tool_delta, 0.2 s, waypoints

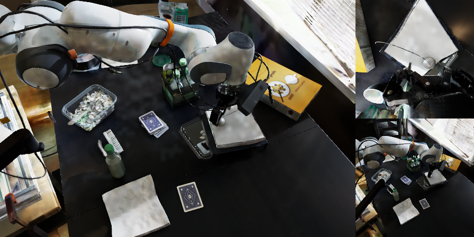R 154 766 601, -2 100 6, -58 4 -81, 83. Camera 844, 0 79 61, 100 1 0

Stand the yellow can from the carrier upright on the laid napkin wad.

R501505498498500501505
